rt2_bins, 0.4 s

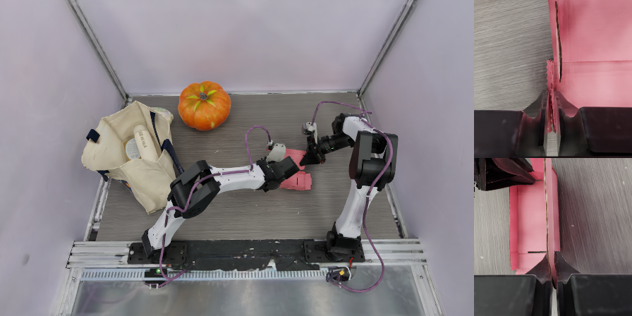R 326 -230 70, -5 84 -53, 93 -16 -34, 2. L 290 -95 30, 68 -6 -73, -17 -98 -8, 8. Camera -168 12 962, 50 1 -87, -1 -100 -2

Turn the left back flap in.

0 128 127 128 128 128 128 255 128 128 128 128 128 128 245
